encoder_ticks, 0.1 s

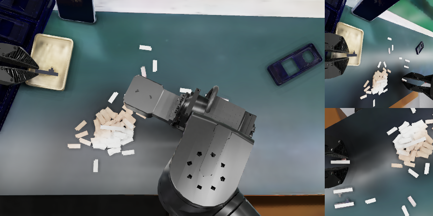R joints 12 -44 26 -125 52 65 80, 249 -309 15, 0 0 -100, 91 -42 0, 16. L joints -32 39 -62 -92 16 16 -43, 370 -18 45, -2 -77 -64, -100 3 0, 7. Camera 156 -209 850, 18 -5 -98, 1 -100 5
2185,1548,2344,629,2641,2789,2959,16,1685,2487,1337,1004,2228,2226,1554,7

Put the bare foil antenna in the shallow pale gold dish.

2183,1550,2347,629,2644,2792,2961,6,1688,2487,1336,1004,2227,2224,1556,22
